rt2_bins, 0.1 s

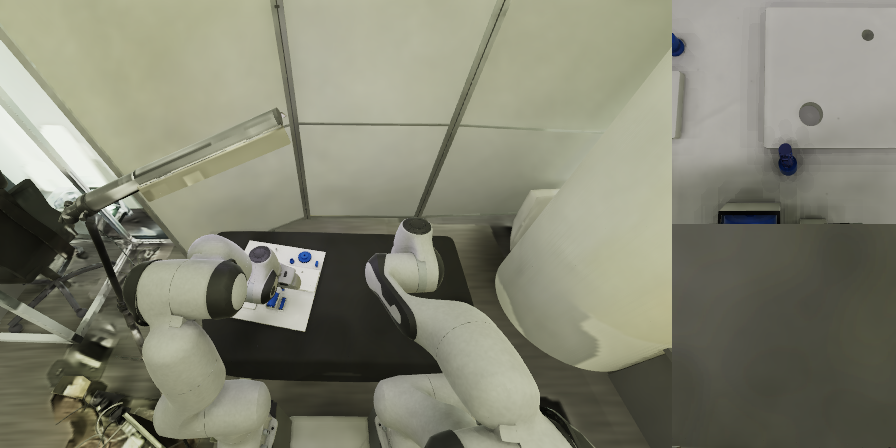R 332 -240 307, 1 0 -100, 2 -100 0, 78. L 452 190 90, 15 -3 -99, -21 -98 0, 29. Camera -121 -32 1116, 66 -2 -75, -3 -100 0

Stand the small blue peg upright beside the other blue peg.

0 128 128 128 128 128 128 0 130 128 123 128 126 128 163
